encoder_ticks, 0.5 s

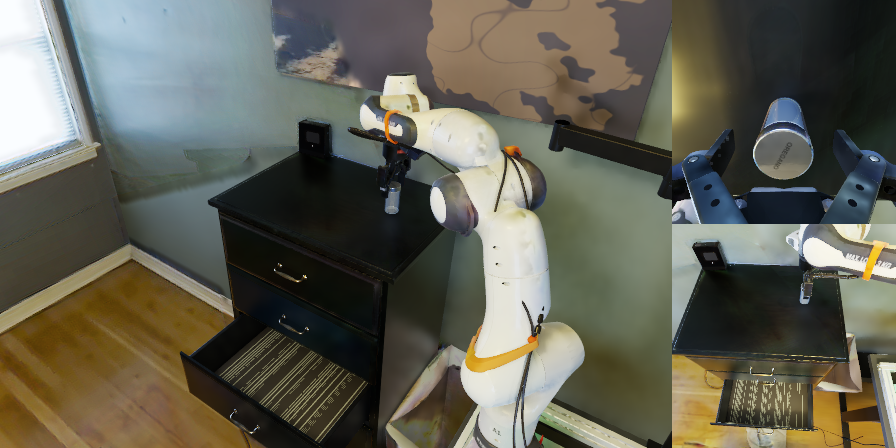R joints -28 20 -12 -79 5 98 -40, 527 -401 67, -2 2 -100, -1 -100 -2, 89. Camera -101 733 791, 50 -67 -55, -81 -59 0
1731,2276,1910,1153,2104,3165,1590,89

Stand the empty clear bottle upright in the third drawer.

1736,2258,1911,1096,2096,3219,1594,35
